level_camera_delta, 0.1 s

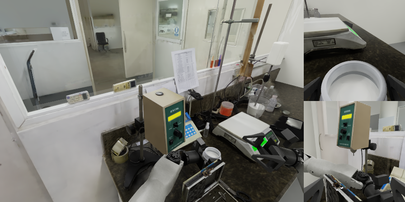R 365 416 407, -97 -21 16, 16 0 99, 89. L 302 594 534, 96 9 25, 25 0 -97, 89. Base. Camera 689, 0 48 88, 100 0 0

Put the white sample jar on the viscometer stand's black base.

R500500500 L499502502500500500459 B500500500
